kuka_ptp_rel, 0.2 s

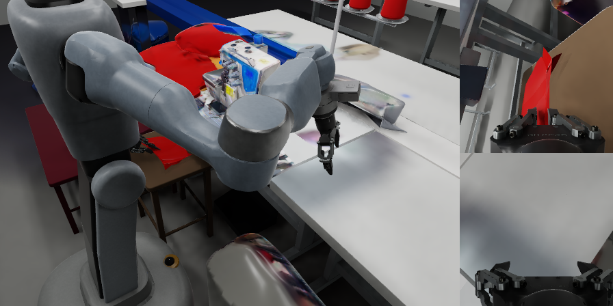R joints 16 21 -49 100 156 -2 77, 522 -390 155, 31 -14 -94, -79 -59 -17, 103. L joints 84 -42 -1 -60 51 -31 -40, 268 351 -189, 76 -49 -42, -52 -7 -85, 16. Camera -109 -857 751, 42 67 -61, 85 -53 0

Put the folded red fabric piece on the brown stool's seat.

R: GRIP(103.2)
L: PTP_REL {A1 0.70, A2 1.38, A3 -0.19, A4 -2.32, A5 -4.70, A6 -1.09, A7 7.18}
L: GRIP(28.5)
